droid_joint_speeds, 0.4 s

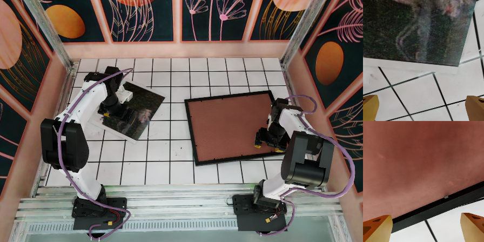R joints -12 88 52 -58 4 4, 219 -371 47, -8 -6 -99, -30 -95 8, 63. L joints -10 101 84 -70 0 11, 327 243 124, 5 -1 -100, -37 -93 -1, 78. Camera -165 1 948, 50 -1 -87, -2 -100 0

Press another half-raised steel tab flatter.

[0.00, -0.01, -0.01, 0.00, 0.00, 0.00, 0.33, 0.00, 0.00, 0.00, 0.00, 0.00, 0.00, 0.14]
